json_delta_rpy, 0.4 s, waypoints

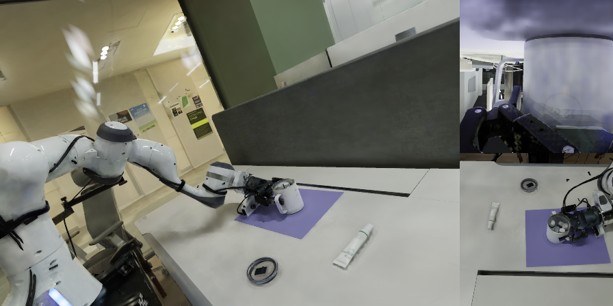R 668 -83 57, 21 -94 -28, 98 22 0, 89. Camera 169 -671 429, 49 85 -19, 76 -53 -39

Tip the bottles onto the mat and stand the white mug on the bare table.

{"arm": {"position": {"x": 2.8, "y": 2.0, "z": -0.8}, "rotation": {"roll": 1.5, "pitch": 0.3, "yaw": -1.0}}}
